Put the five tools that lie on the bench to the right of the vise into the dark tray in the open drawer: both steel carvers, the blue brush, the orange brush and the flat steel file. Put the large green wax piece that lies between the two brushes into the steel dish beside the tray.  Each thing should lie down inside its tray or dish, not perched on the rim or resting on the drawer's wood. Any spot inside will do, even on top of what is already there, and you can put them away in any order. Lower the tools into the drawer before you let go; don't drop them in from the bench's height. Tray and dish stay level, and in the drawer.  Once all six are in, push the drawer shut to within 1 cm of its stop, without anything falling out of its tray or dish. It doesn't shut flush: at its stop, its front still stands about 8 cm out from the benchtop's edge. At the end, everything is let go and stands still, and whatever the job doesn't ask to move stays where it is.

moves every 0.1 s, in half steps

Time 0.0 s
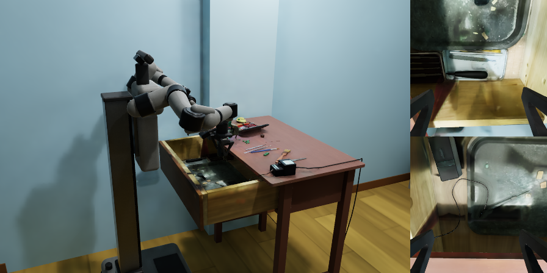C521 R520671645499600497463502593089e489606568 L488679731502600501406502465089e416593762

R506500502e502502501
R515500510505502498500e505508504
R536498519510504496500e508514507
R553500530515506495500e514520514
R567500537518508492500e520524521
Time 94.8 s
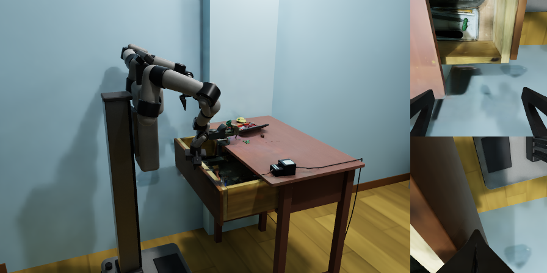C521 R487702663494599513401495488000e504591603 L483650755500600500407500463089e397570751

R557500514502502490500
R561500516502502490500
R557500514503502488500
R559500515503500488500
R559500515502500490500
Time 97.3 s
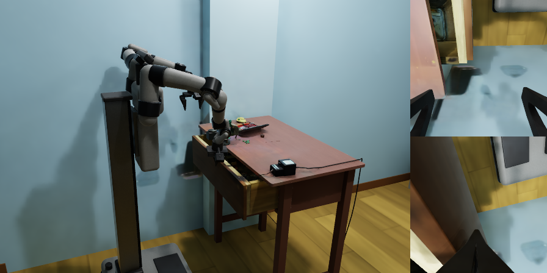C521 R514701673493599513401495488000e506587618 L483650755500600500407500463089e397570751

R514488497503502488500
R502484494502502490500
R491482490
R487484490
R487480489
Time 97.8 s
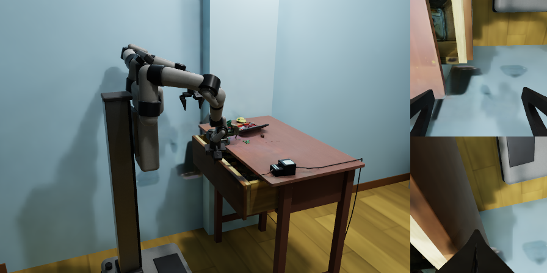C521 R512698672498599515401500488000e504584615 L483650755500600500407500463089e397570751

R496474490
R500470489
R498472488
R494472487
R496472488
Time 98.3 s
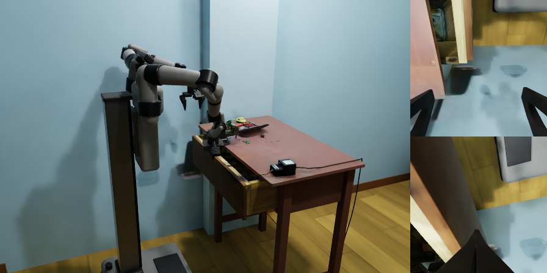C521 R510691671499599516401500488000e502578612 L483650755500600500407500463089e397570751

R496472488
R496472490498502499540
R496470490498502499540
R496470490498500499540
R496470490500500500540
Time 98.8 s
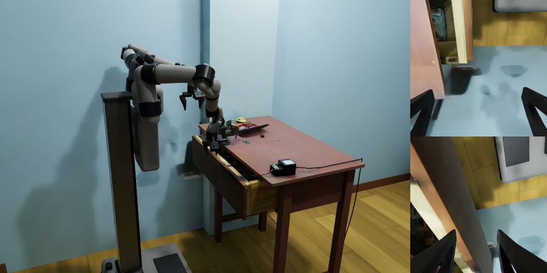C521 R508684669499599515401501488050e499573609 L483650755500600500407500463089e397570751

R496470490500502500540
R496470488498502499533
R496472490498502499516
R499484493500502500506
R500494496
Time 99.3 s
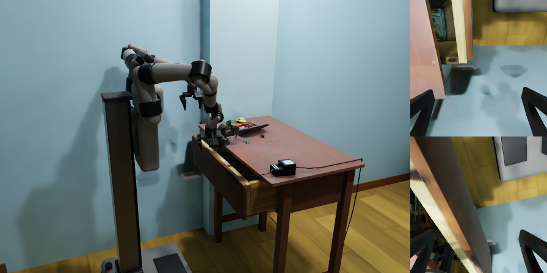C521 R507679667499599516401501489089e496569607 L483650755500600500407500463089e397570751

hold
hold
hold
hold
hold
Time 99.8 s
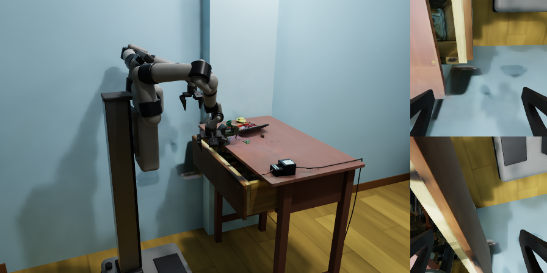C521 R507679667499599516401501489089e495569607 L483650755500600500407500463089e397570751

hold
hold
hold
hold
hold
